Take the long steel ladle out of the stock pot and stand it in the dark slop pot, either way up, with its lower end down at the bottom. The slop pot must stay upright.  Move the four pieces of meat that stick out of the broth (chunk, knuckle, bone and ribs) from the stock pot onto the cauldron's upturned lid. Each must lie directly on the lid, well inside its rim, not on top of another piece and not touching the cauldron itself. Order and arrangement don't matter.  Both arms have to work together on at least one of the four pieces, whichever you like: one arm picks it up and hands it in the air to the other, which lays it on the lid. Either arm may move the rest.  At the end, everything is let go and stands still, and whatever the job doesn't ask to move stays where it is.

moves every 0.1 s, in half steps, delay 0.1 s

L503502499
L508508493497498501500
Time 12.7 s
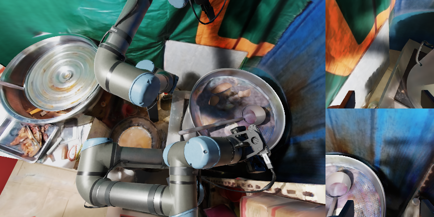C569 R586641267582557511520490403088 L558645432545588513532498405087

L518520484492498503500
L530530474487496505500
L538542465484494506500
L545550455483492508500
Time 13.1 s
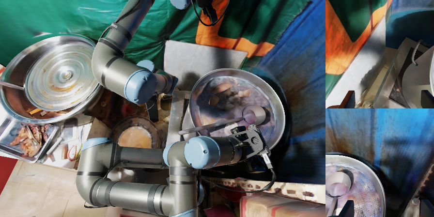C569 R586641267582557511520490403088 L562648428543590509534493406087

L550558444482490509500
L554566432481490513500
L555574420480488515500
L554580408481488518500
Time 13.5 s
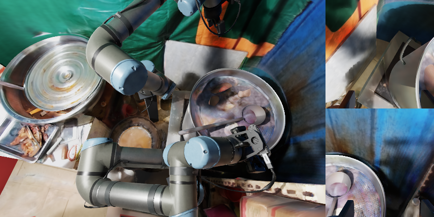C569 R586641267582557511520490403088 L571659418536593501541485410087

L551584396484488519500
L544588386488488521500
L534590379490486522500
L525590375493486521500
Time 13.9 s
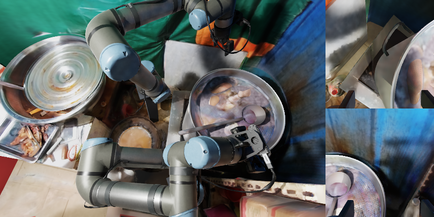C569 R586641267582557511520490403088 L580675398525597494550482415087

L517590373496486522500
L508588374500486520500
L498584377502486519500
L488578384503488517500
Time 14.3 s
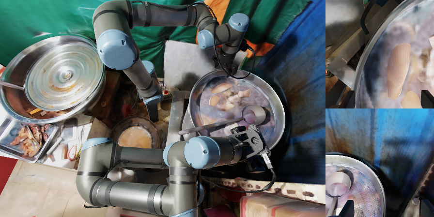C569 R586641267582557511520490403088 L583691375512599493559488420087

L481572394506490516500
L478566406506490511500
L478556419507492510500
L479546435506494507500
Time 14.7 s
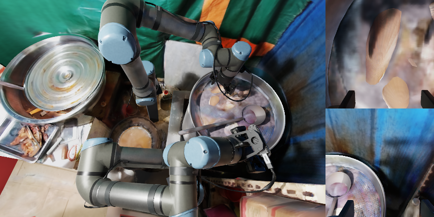C569 R586641267582557511520490403088 L579704356503600497565496425087

L484532453506496507500
L489520473
L497508488
hold
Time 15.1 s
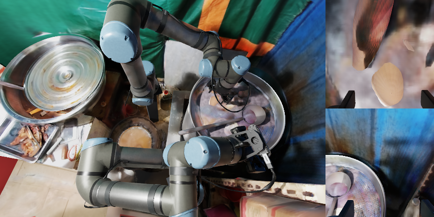C569 R586641267582557511520490403088 L576710348500600500567500426087

hold
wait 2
L503520499500496500500
L504560497500490500500
L500576496500488500500
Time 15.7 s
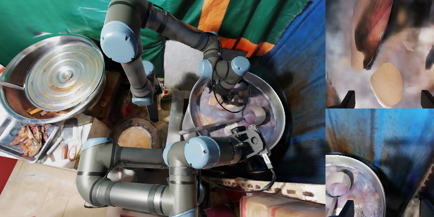C569 R586641267582557511520490403088 L577712348500600500568500427087

L497550496500494500500
L499514497
hold
hold
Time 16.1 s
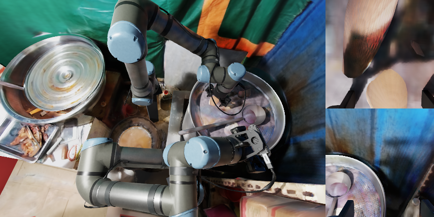C569 R586641267582557511520490403088 L577720347500600500571500430087

hold
hold
L500502500500500500484
L500504500500500500484
L500504500500500500485
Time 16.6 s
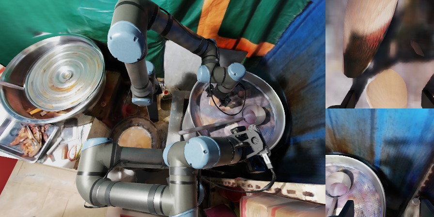C569 R586641267582557511520490403088 L577720347500600500571500430080

L498504499
L498504499
L498506499
L499506502
L499506502
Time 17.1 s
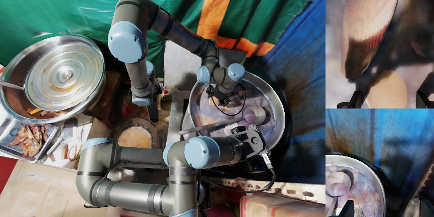C569 R586641267582557511520490403088 L577721347500600500571500430072

L500506500
L500506500
L500506500
L497506501
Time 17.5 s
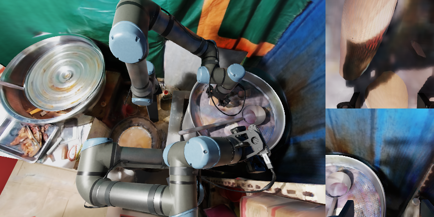C569 R586641267582557511520490403088 L577722347500600500571500430072

L497506501
L500504500
L500500500
hold
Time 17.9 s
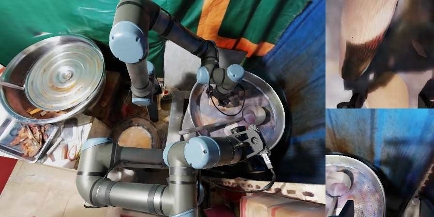C569 R586641267582557511520490403088 L577722347500600500571500430072

L497498501
L500496500
hold
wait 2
L500496500
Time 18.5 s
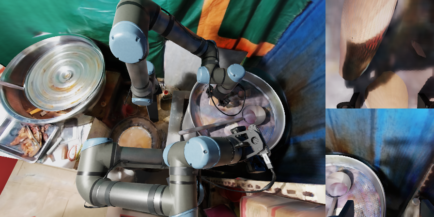C569 R586641267582557511520490403088 L577722347500600500571500430072

L500490500
L500492500
L500494500
L500500500500500500460
L500500500500500500460
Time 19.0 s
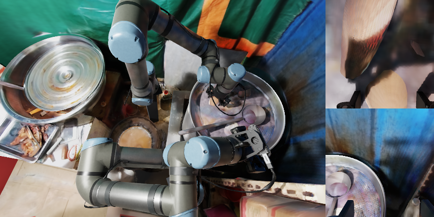C569 R586641267582557511520490403088 L577721347500600500571500430071

L500500500500500500460
L500500500500500500460
L499500502500500500460
L499500502500500500460
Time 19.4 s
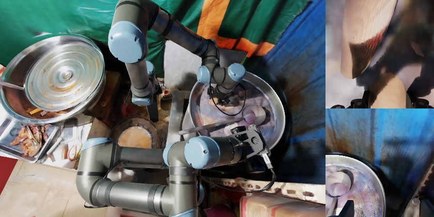C569 R586641267582557511520490403088 L577721347500600500571500430047

L500500500500500500460
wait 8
L499468502
L499434502
L494396517
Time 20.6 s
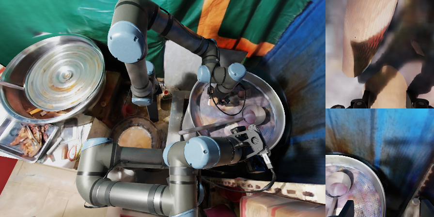C569 R586641267582557511520490403088 L577718347499600500571501430047

L489386533501498498490
L478392562501494498490
L472406580500492500490
L464418596498490499490
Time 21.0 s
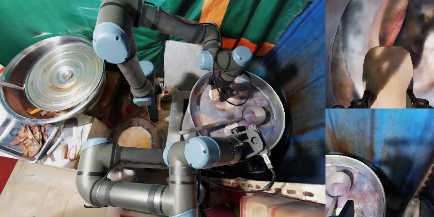C569 R586641267582557511520490403088 L574699355499600501573501431047

L466420597498492499490
L463424598501492498490
L463424598500492500490
L459424598500490500490
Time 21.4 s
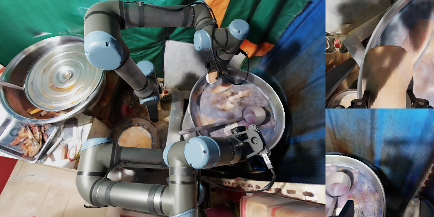C569 R586641267582557511520490403088 L567685372499600500576501435047

L455422596500490500490
L449424591500492500490
L443424588500492500490
L439426584500492500490
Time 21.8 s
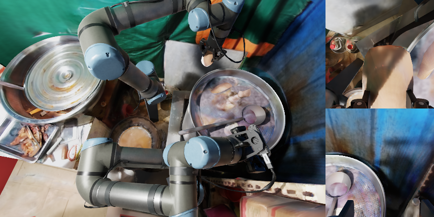C569 R586641267582557511520490403088 L558671390498600500580501440047

L437424583500490500490
L433424581500490500490
L430424580500490500490
L425426575500492500490
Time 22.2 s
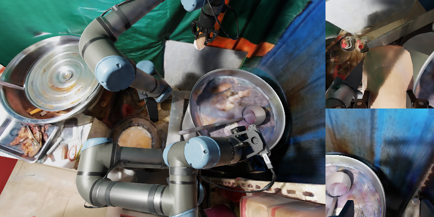C569 R586641267582557511520490403088 L546658405498600500583501445047

L422426572498492499490
L419424566498492499490
L416424562498490499490
L412426556500492500490
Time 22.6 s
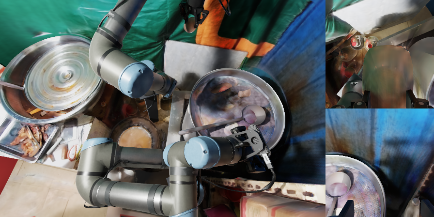C569 R586641267582557511520490403088 L532644418498600498586501449047

L410426555500492500490
L406426549500492500490
L406424546500490500490
L402426540498490499490
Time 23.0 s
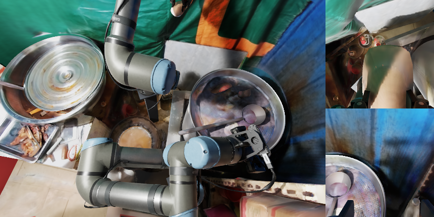C569 R586641267582557511520490403088 L515631428498600498589501454047

L402426536498490499490
L400428530498492499490
L399428528497492501490
L396426520498492499490
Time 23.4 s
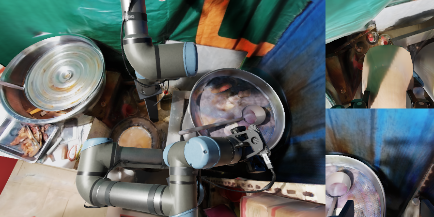C569 R586641267582557511520490403088 L497617435498600496591500460047

L396426515498490499490
L395426506500490500490
L395428502498492499490
L393428497498492499490
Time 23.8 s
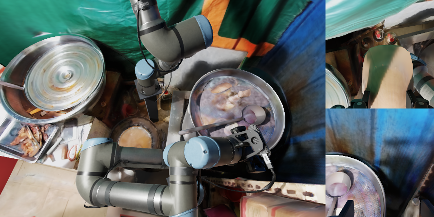C569 R586641267582557511520490403088 L478604437499600495594499465047

L394428495498492499490
L434454496498494499490
L472480498
hold
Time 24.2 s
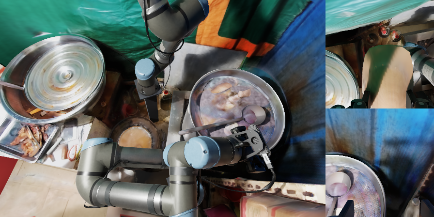C569 R586641267582557511520490403088 L462593436500600494595498469047

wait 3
L494502504502498501490
L471514515502492501490
L437530530500484500490
L398550543500476500490
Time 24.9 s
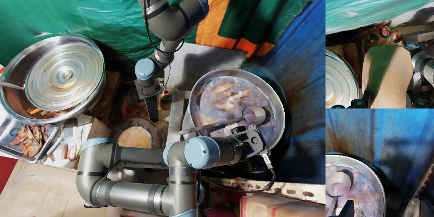C569 R586641267582557511520490403088 L459594438500600494596499472047

L363568547500470500490
L333590541500462500490
L311610527500456500490
L295632504500452500490
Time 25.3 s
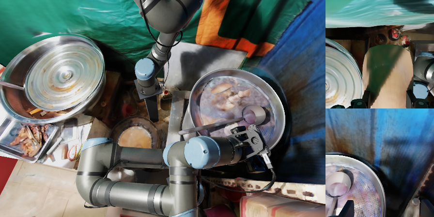C569 R586641267582557511520490403088 L433608446501600494600499492047

L289650474500448500490
L290668444500446500490
L303682412500444500490
L322694384500444500490
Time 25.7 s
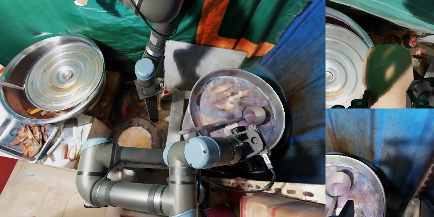C569 R586641267582557511520490403088 L395636440503600495597499525047

L350698362501442498490
L380698349501444498490
L414690343500446500490
L447680345500450500490
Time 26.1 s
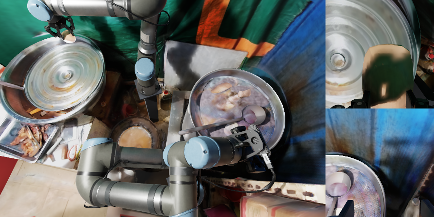C569 R586641267582557511520490403088 L368672415505600496582498558047

L475664354500454500490
L496646370500458500490
L509624391500464500490
L516600413500470500490
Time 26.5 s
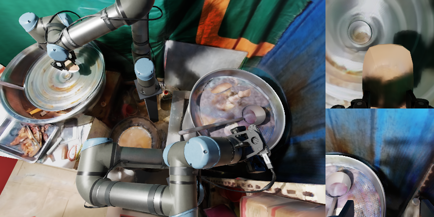C569 R586641267582557511520490403088 L363701389505600497562499579047

L518574438500478500490
L513544462500486500490
L505520485500494500490
L502506496
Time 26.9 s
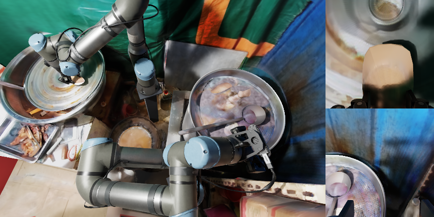C569 R586641267582557511520490403088 L366714378506600498551499586047

hold
hold
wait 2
L500512500
L500522500
